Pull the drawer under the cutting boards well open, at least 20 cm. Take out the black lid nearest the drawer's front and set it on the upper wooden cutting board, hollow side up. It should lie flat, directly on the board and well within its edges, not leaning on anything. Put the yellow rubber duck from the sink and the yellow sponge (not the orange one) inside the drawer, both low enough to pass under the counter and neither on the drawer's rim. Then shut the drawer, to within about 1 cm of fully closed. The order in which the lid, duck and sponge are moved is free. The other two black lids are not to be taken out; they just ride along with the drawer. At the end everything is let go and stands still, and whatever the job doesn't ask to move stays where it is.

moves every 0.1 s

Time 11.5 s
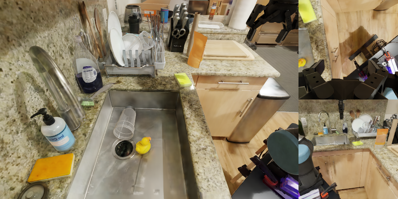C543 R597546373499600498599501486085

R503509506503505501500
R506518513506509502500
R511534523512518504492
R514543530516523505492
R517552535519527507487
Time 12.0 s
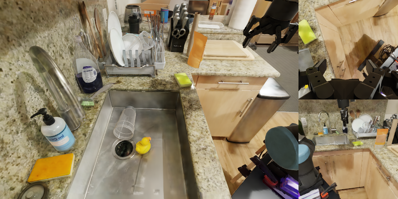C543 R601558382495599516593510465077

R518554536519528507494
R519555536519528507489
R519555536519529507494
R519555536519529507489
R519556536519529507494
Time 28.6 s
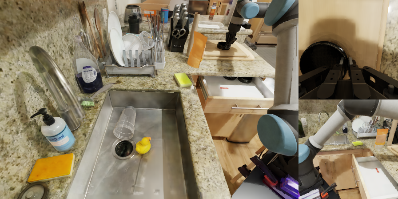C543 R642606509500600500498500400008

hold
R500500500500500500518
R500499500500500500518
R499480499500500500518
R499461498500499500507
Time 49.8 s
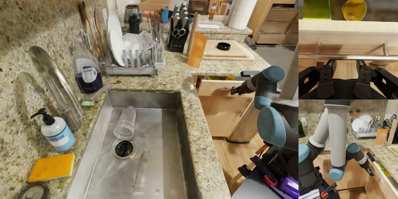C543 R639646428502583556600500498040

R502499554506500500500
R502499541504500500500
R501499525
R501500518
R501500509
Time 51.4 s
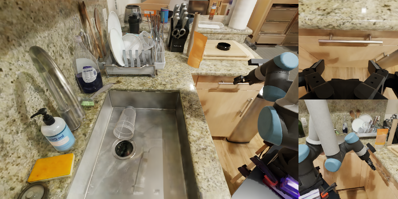C543 R639627425501581559600500498085

hold
hold
hold
hold
hold
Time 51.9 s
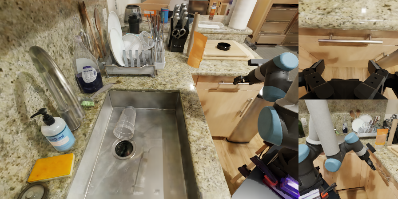C543 R639627425502581559600499498085

hold
hold
hold
hold
hold
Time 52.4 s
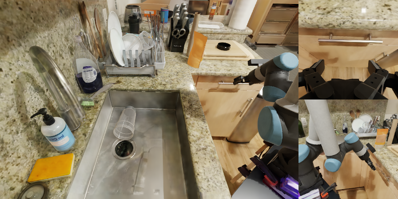C543 R639627425502581559600499498085

hold
hold
hold
hold
hold
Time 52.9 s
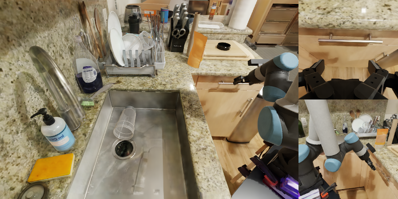C543 R639627425502581559600499498085

done
